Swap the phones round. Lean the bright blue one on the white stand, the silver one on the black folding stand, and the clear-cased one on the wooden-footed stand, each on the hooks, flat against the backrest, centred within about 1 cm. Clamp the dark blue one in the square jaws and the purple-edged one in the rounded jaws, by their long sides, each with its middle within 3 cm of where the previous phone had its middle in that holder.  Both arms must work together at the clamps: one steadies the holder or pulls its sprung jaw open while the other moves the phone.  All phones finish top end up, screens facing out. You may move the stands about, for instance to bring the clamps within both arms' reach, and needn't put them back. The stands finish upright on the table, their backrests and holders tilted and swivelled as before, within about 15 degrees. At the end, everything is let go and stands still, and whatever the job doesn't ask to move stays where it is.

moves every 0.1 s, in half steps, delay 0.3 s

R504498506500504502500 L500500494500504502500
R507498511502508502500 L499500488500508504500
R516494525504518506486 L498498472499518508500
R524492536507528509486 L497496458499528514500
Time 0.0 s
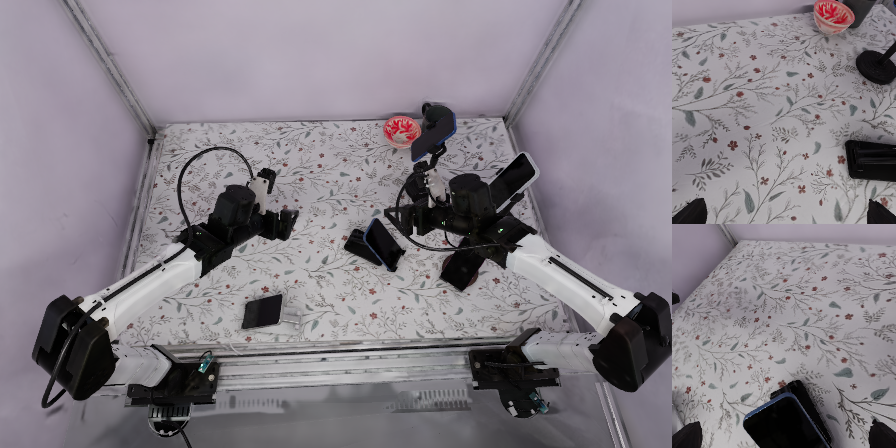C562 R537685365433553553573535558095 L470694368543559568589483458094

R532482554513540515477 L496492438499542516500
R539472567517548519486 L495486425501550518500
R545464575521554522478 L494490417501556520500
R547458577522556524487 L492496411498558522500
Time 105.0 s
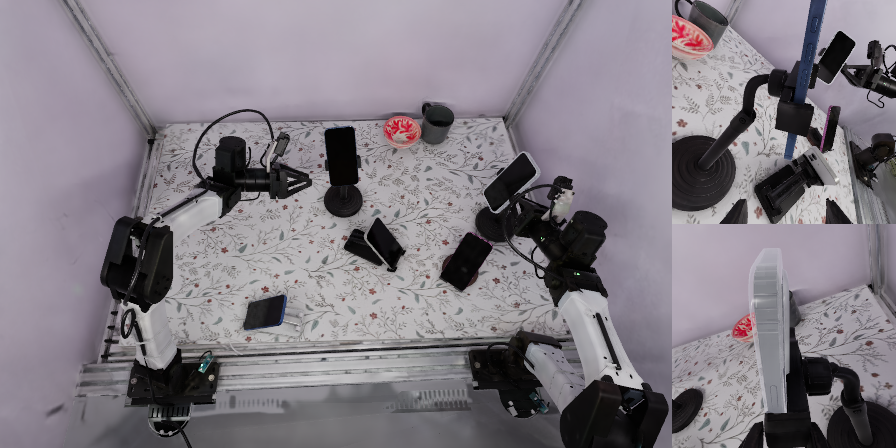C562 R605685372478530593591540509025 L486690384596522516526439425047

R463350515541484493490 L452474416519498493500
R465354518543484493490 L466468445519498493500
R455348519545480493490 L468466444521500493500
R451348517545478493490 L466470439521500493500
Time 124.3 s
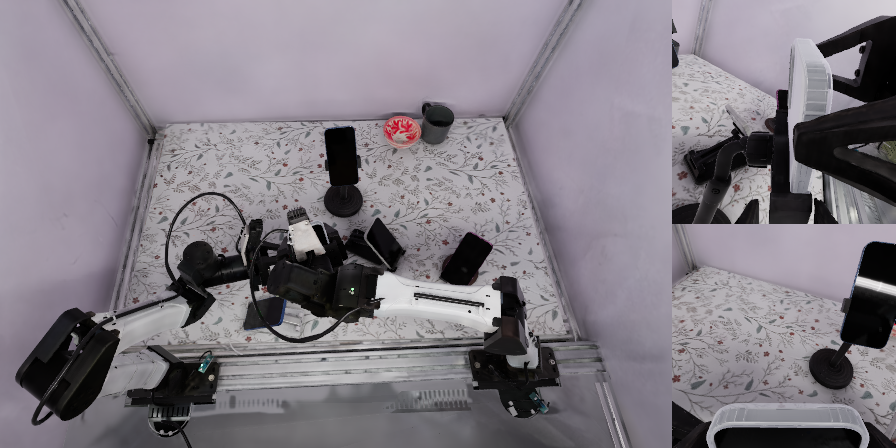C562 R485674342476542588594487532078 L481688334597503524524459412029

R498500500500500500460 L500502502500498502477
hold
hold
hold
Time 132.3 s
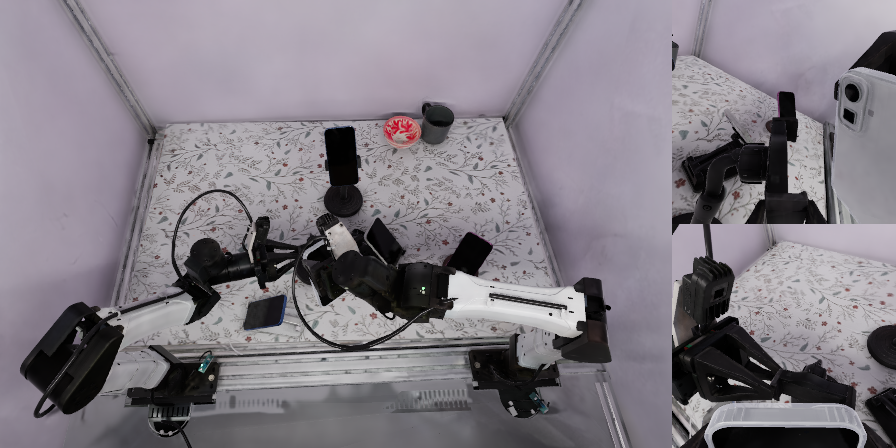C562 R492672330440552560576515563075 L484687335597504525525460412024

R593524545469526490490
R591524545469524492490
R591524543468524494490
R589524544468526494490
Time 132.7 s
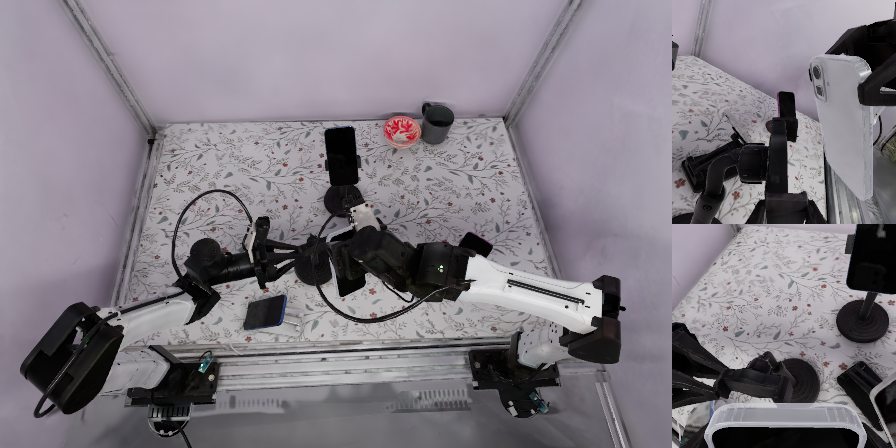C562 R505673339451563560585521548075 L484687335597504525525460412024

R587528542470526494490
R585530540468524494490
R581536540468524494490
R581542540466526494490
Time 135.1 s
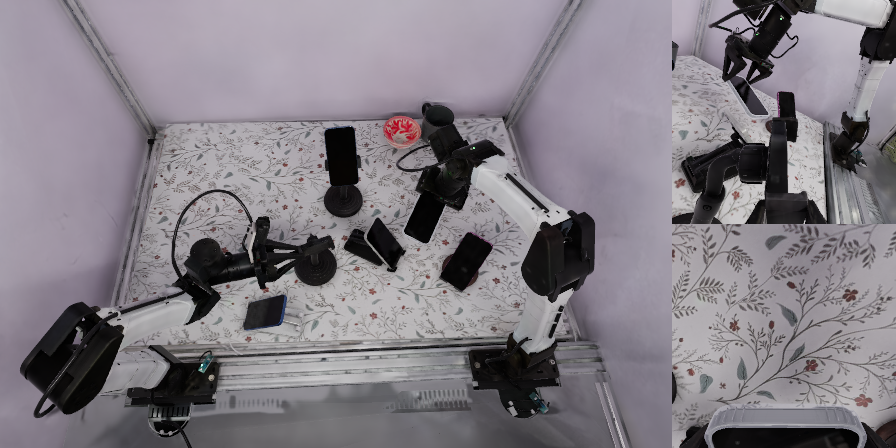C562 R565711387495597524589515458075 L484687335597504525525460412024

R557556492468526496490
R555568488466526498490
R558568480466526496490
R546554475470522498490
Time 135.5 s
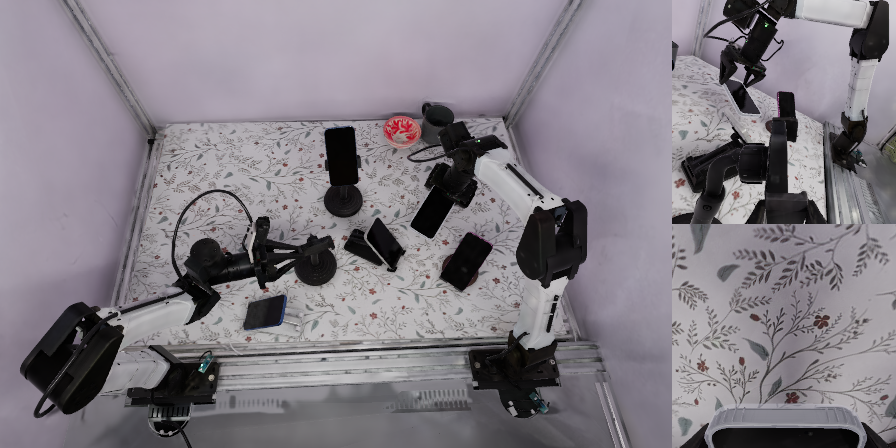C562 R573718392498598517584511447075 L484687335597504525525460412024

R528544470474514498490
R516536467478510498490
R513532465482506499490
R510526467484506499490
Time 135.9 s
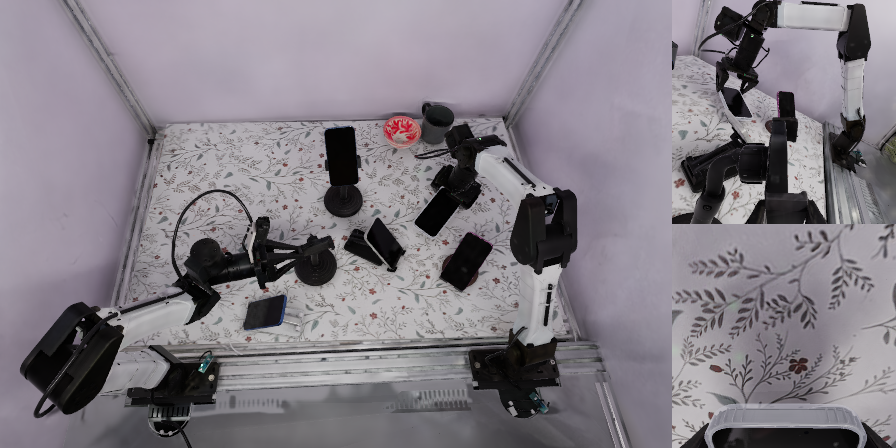C562 R580728395500599510578506438075 L484687335597504525525460412024

R511528463484504499490
R513534457480504499490
R514540451478504498490
R514540451476504498490
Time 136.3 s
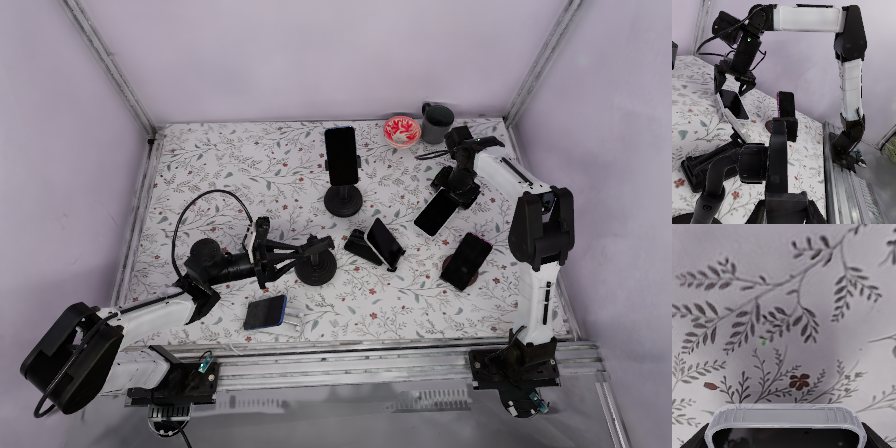C562 R581731397500599510576506436075 L484687335597504525525460412024

R514540451476504498490
R514540451478504498490
R514534449478504498490
R514528449478504498490
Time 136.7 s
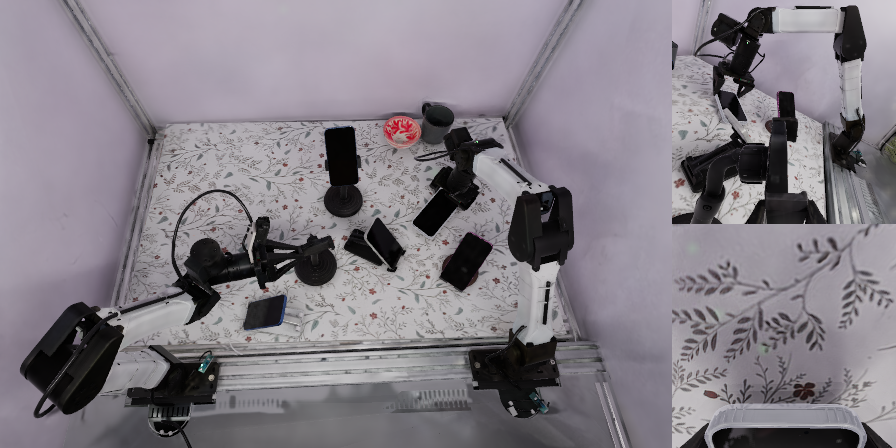C562 R581733398500599511576507436075 L484687335597504525525460412024

R512526449478504496490
R514526449478504496490
R514526449478504496490
R514526449478504496490
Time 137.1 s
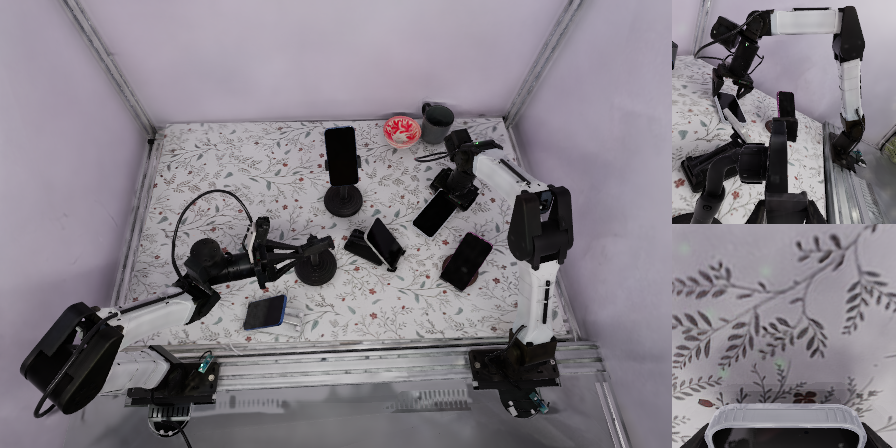C562 R581734398499599510576508435075 L484687335597504525525460412024

R512524449478502496490
R511518455480500495490
R509510465484498495490
R506504476488498497490
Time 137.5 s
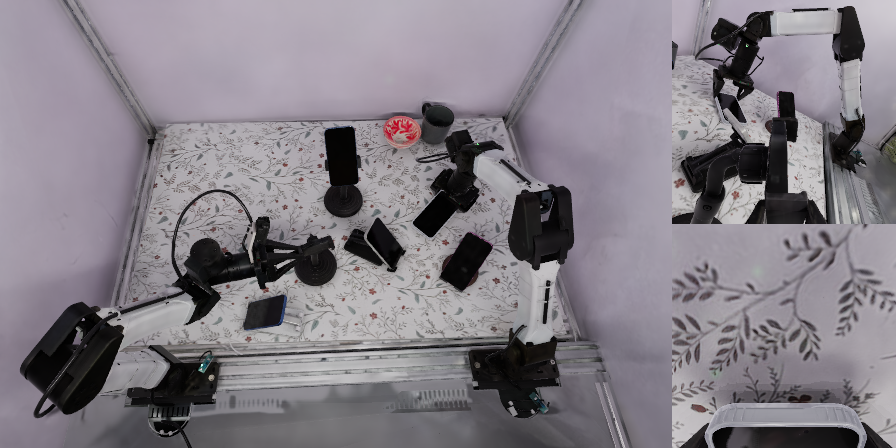C562 R581735397499600509574507433076 L484687335597504525525460412024

R503502486492498497490
R500500496
hold
R498498504
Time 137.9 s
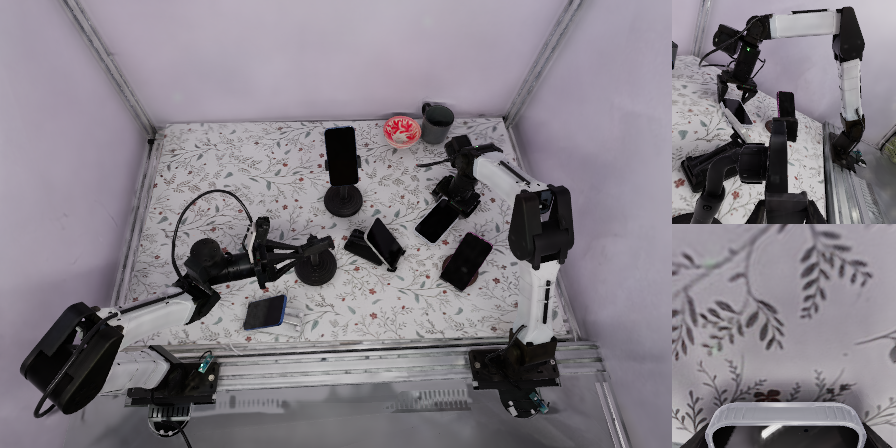C562 R583737392500600502574501432075 L484687335597504525525460412024

R498498504
R498498504
R500498504
R498498504
R498498504
R498498504
R500498504
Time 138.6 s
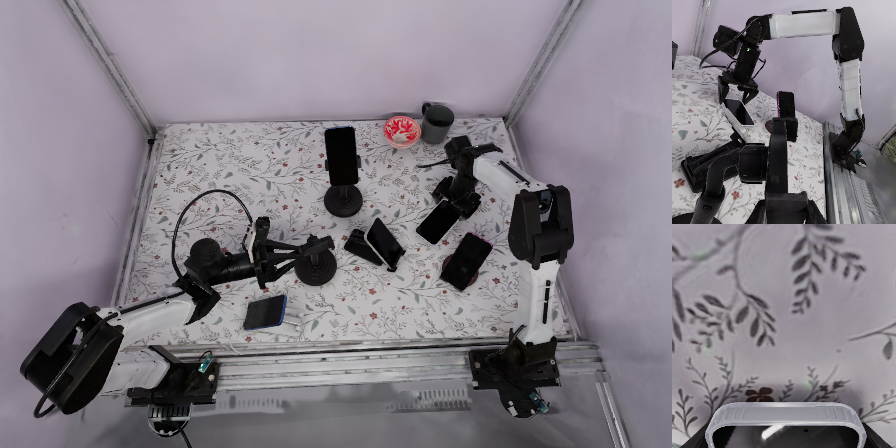C562 R583737391500600501574500433075 L484687335597504525525460412024

R498498504
R498498504
R500498504
R500498504
R500498504502500500520
R500500504502500500520
R498498504502500500519
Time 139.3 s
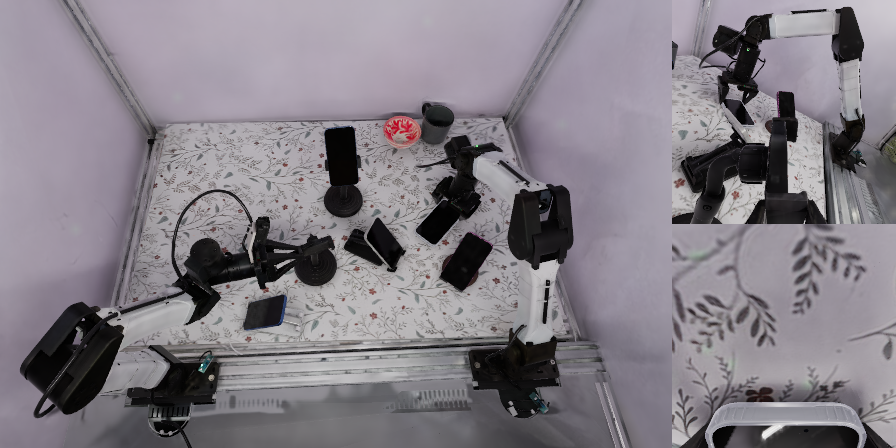C562 R583737391501600500574500433075 L484687335597504525525460412024

R498500506
R500500506
R500500506
R500500506
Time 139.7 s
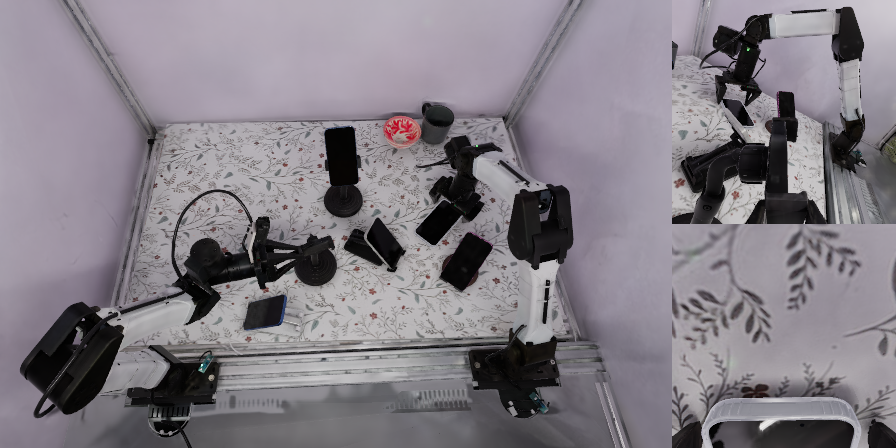C562 R583737391501600499574499433094 L484687335597504525525460412024

R500494506
R502488504
R502468504
R500450504
R498420494506500494500
R497400480509500489500
R497378458516498477500
R498352448526498470500
R503344436535500464500
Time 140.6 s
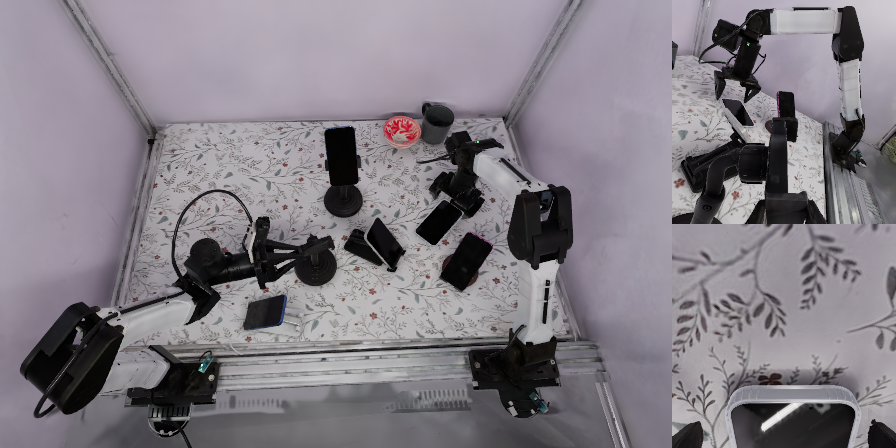C562 R582733392501600501575500434094 L484687335597504525525460412024

R512354421535502458500
R521380403533504456500
R523400397533506454500
R528428394533506458500
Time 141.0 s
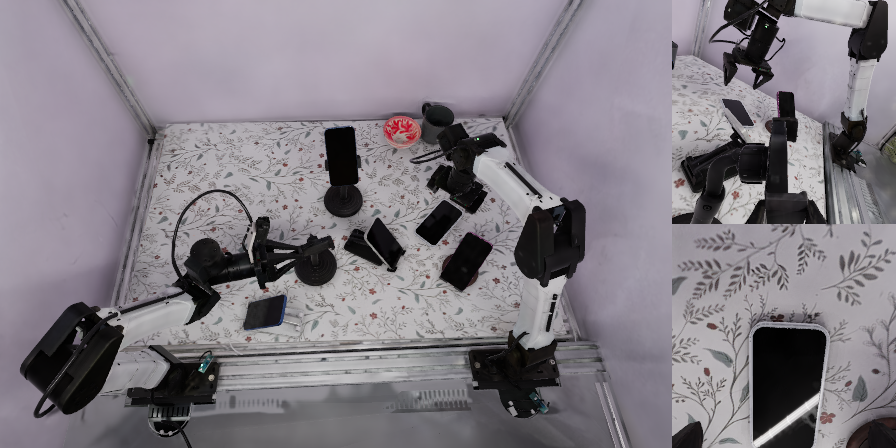C562 R578714386512598514578499438094 L484687335597504525525460412024

R529442400537508465500
R532458416534510470500
R532476422536508474500
R529490426536506476500
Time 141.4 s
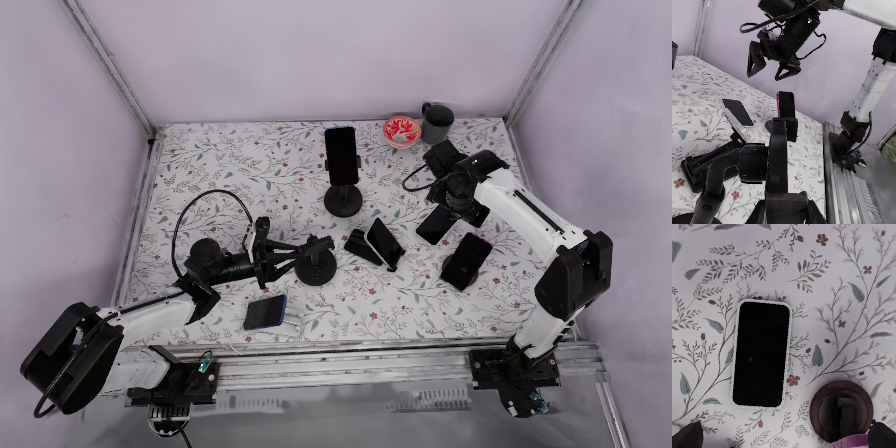C562 R576700371528591530581495441094 L484687335597504525525460412024

R529502426536504478500
R523494454531506486500
R524494470533508490500
R524498476528508494500
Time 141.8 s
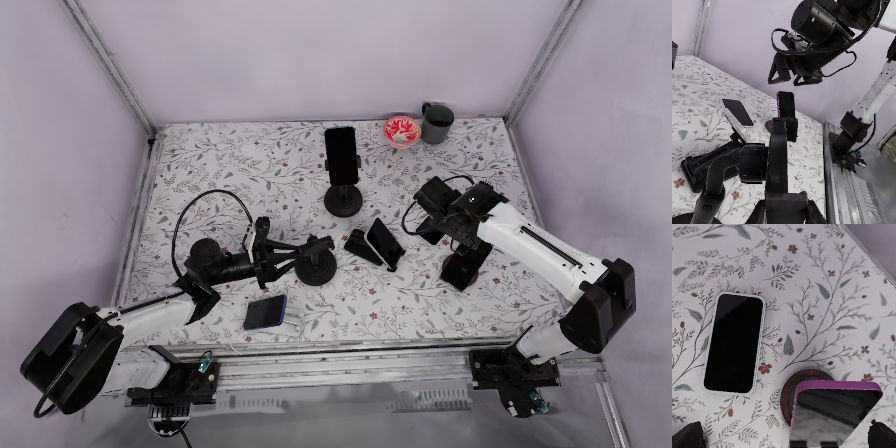C562 R578698357538583542581492443094 L484687335597504525525460412024

R526506472527504492500
R520502473525502494500
R519498481524502496500
R519498485520504497500
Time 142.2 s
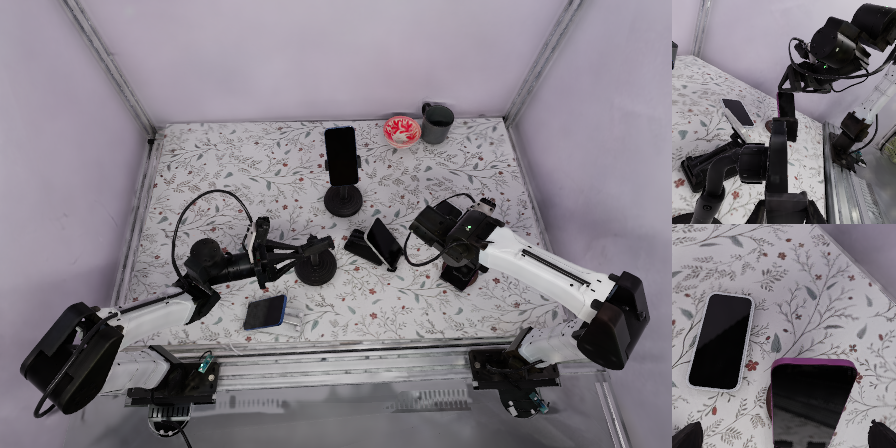C562 R579700350541576550582493443094 L484687335597504525525460412024

R521498487518504497500
R521498487518504497500
R521500487518502495500
R521500487516502495500
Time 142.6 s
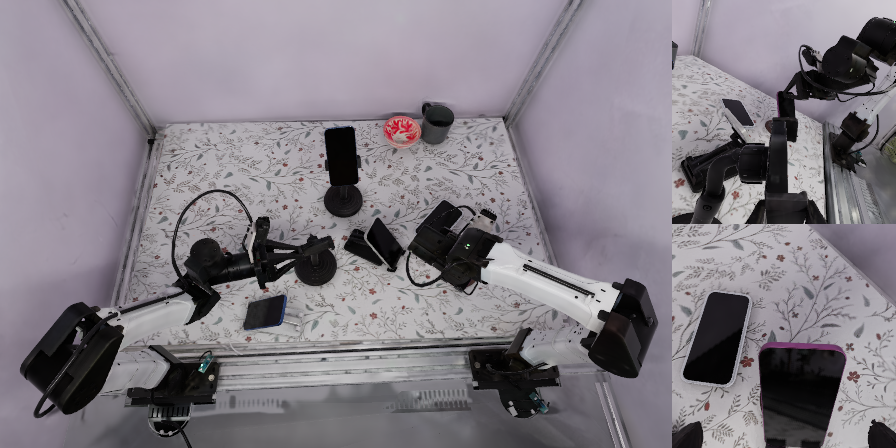C562 R579701346541572555583496444094 L484687335597504525525460412024

R519498493514504497500
R518494499512504499500
R518492501512504499500
R518494501510504497500
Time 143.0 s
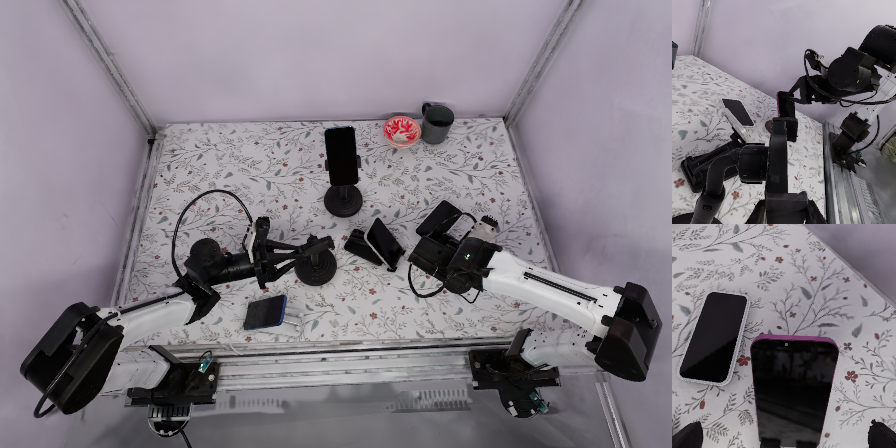C562 R580702344542570559583497445094 L484687335597504525525460412024

R518494501510504497500
R516494501508504497500
R514494499506502496500
R510494501
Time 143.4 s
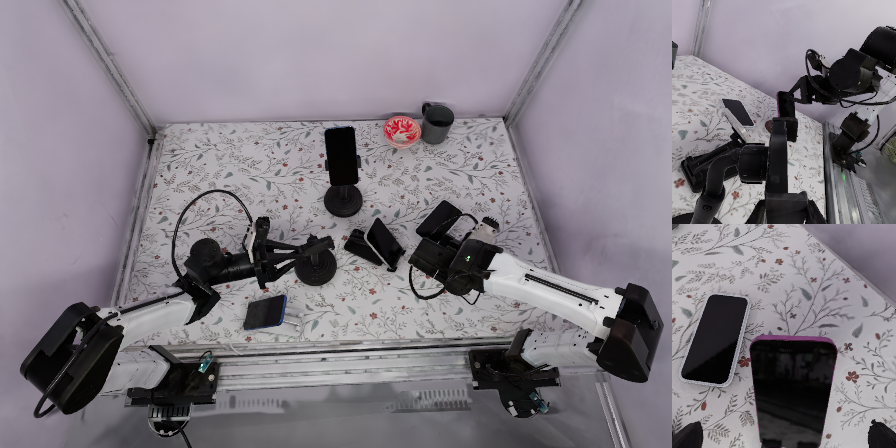C562 R580702344541569559583498444094 L484687335597504525525460412024

R506496500
hold
hold
hold
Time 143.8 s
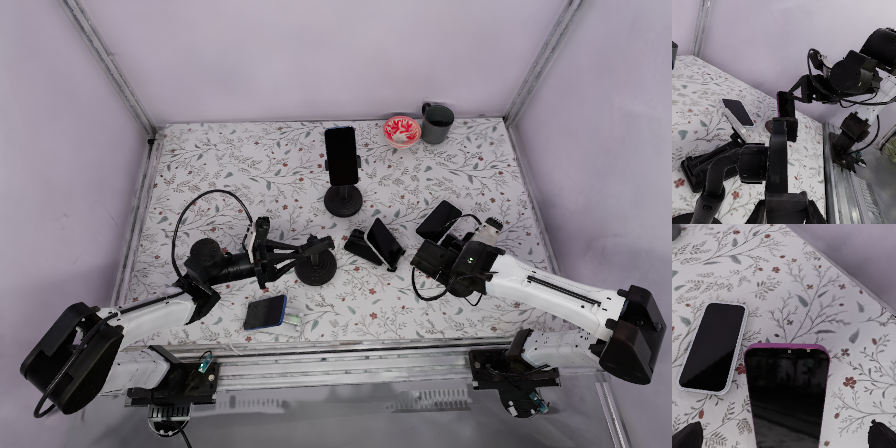C562 R582701344543566561582500443094 L484687335597504525525460412024

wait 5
R504506502
R506510506
R513520517
R516530525
R520534535
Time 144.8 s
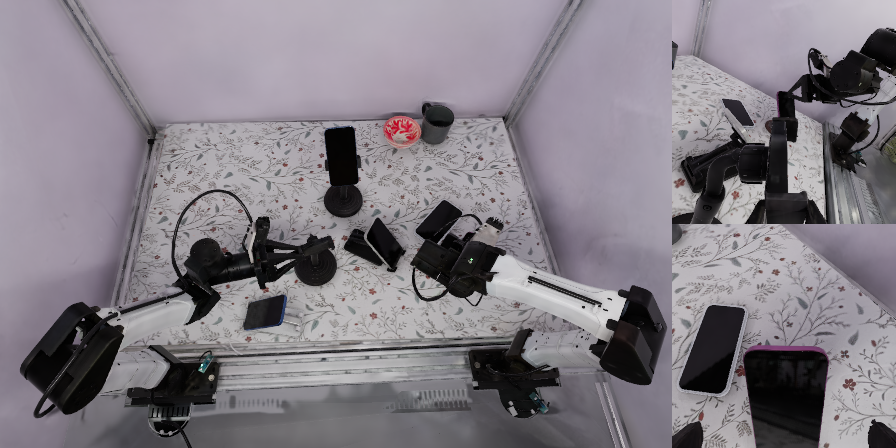C562 R582701344543566562582500443094 L484687335597504525525460412024

R513532539
R507526539504496504500
R498514530506494504500
R496510526506494504500
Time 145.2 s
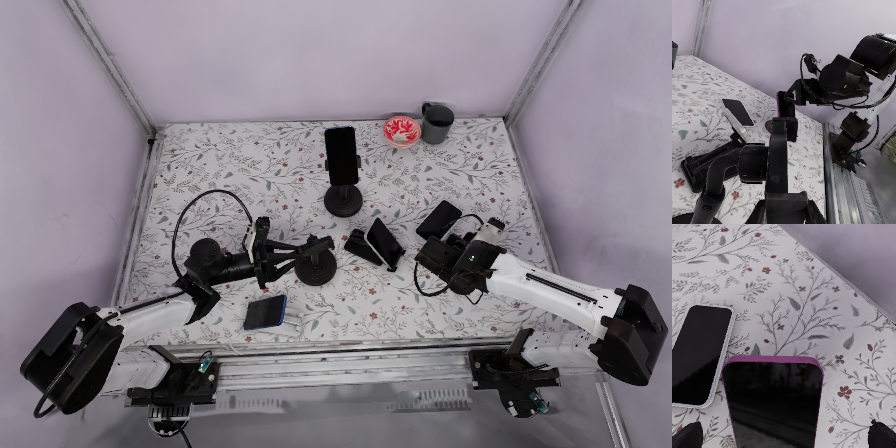C562 R586706347546566559581496442094 L484687335597504525525460412024

R496508524504496504500
R502510524504498504500
R504510522504498504500
R503512520
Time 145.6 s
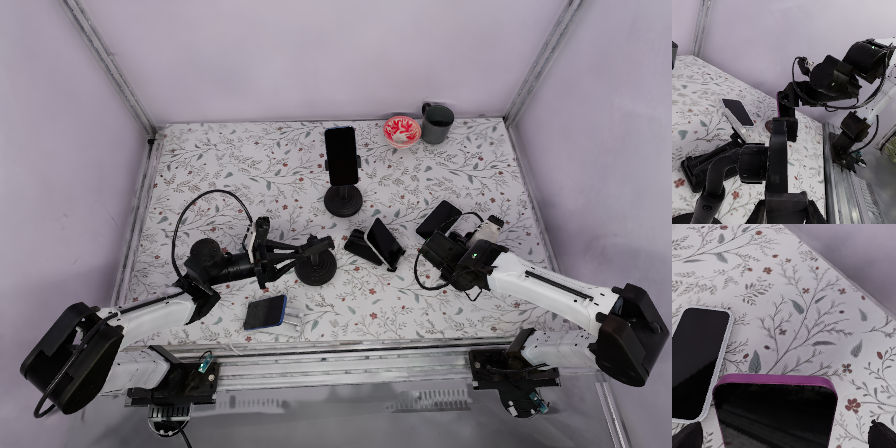C562 R587709349546566560582496443094 L484687335597504525525460412024

R501510520
R501508520504498504500
R497506518504498504500
R495504514
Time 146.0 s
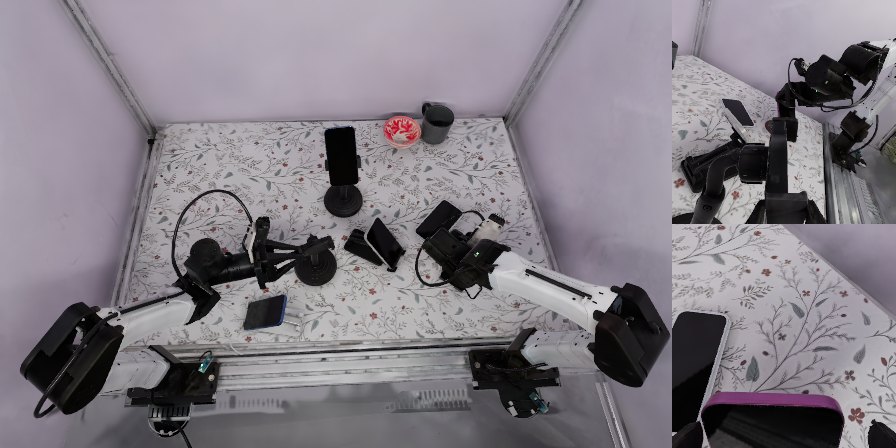C562 R589711352546565560582496442094 L484687335597504525525460412024

R493502510
R495502508
R495502508
R498502506
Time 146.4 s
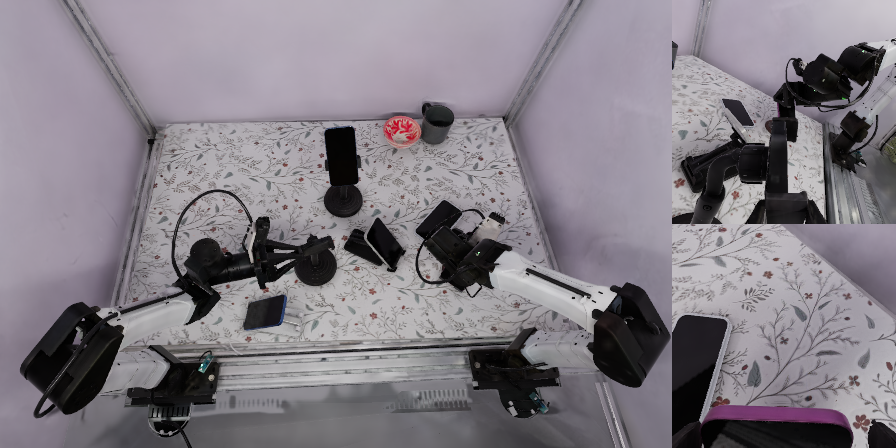C562 R590712353545565561582496443094 L484687335597504525525460412024

R498502504
hold
hold
hold
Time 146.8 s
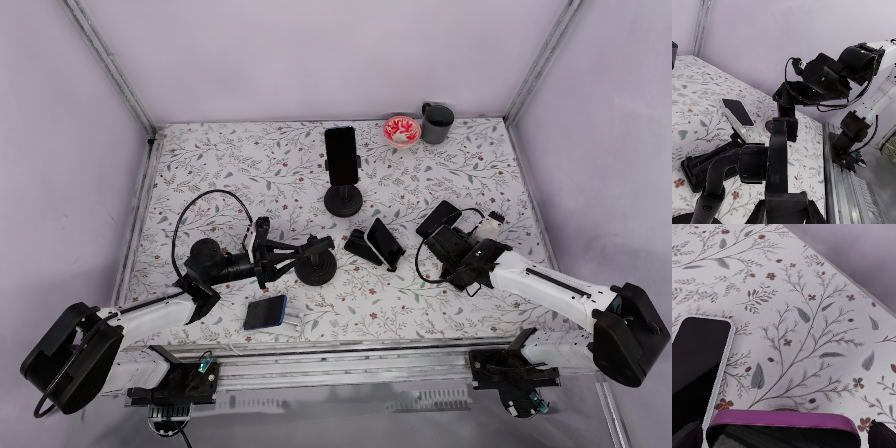C562 R589712354545565562582498443094 L484687335597504525525460412024

hold
R498500498498500502460
R498500498498500502460
R500500498498500502460
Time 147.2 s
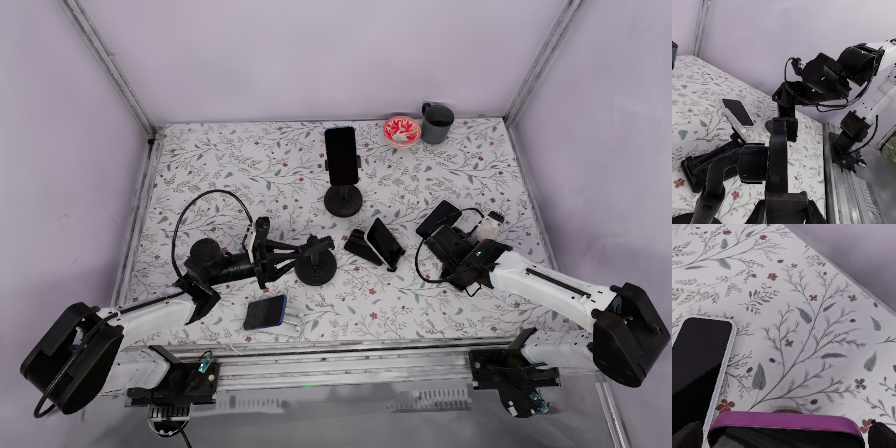C562 R589712354544565562582498443094 L484687335597504525525460412024

R500500498498500502460
R500500498498500500460
R500500498498500500460
R498494498502500498490
